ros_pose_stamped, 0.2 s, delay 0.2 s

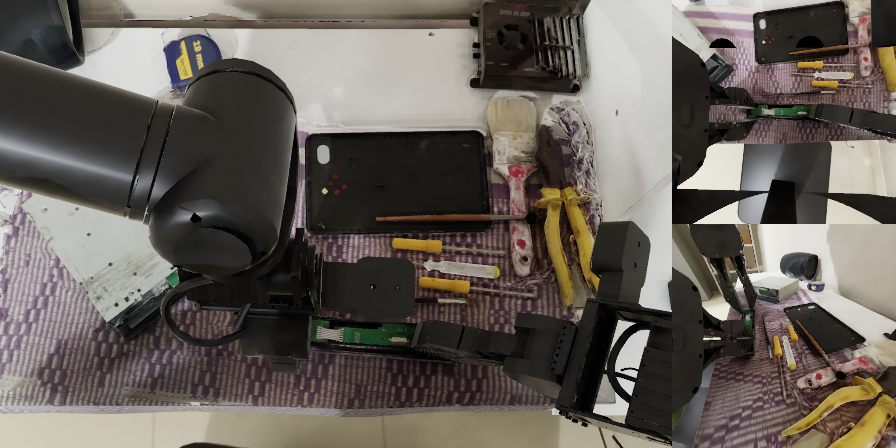R 287 -56 28, 13 70 -70, -12 -69 -71, 0. L 269 82 29, 1 -1 -100, -100 -9 -1, 24. Camera 157 18 797, 29 4 -95, 15 -99 0
right_pose: {position: {x: 0.2868, y: -0.0563, z: 0.0277}, orientation: {x: -0.918, y: 0.079, z: -0.037, w: 0.386}}
right_gripper: {position: 0.0000}
left_pose: {position: {x: 0.2688, y: 0.0821, z: 0.0289}, orientation: {x: -0.738, y: 0.675, z: -0.004, w: 0.000}}
left_gripper: {position: 0.0237}

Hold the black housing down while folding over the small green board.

right_pose: {position: {x: 0.2835, y: -0.0608, z: 0.0207}, orientation: {x: -0.922, y: 0.081, z: -0.034, w: 0.378}}
left_pose: {position: {x: 0.2689, y: 0.0813, z: 0.0400}, orientation: {x: -0.738, y: 0.674, z: -0.005, w: 0.001}}
left_gripper: {position: 0.0375}
